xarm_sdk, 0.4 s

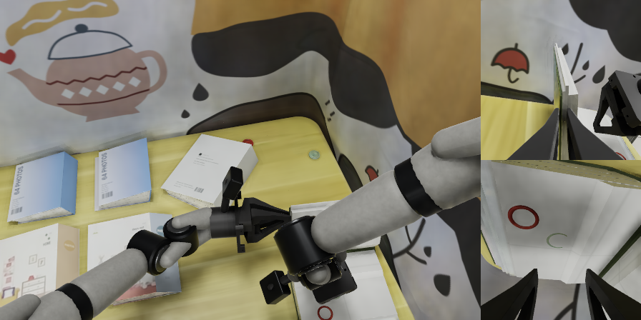R 283 -160 77, 2 -39 -92, 100 7 0, 42. L 395 -97 132, -16 -99 4, -94 16 30, 7. Camera 31 66 791, 61 -13 -78, -21 -98 0
right.set_servo_cartesian([283.0, -160.0, 76.9, -179.8, 22.7, 94.1])
right.set_gripper_position(395)
left.set_servo_cartesian([395.2, -96.7, 131.8, 81.9, -72.3, -1.4])
left.set_gripper_position(66)

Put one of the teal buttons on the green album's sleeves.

right.set_servo_cartesian([286.4, -155.9, 101.9, -180.4, 22.3, 94.3])
right.set_gripper_position(445)
left.set_servo_cartesian([395.1, -96.6, 131.7, 81.9, -72.3, -1.4])
left.set_gripper_position(21)
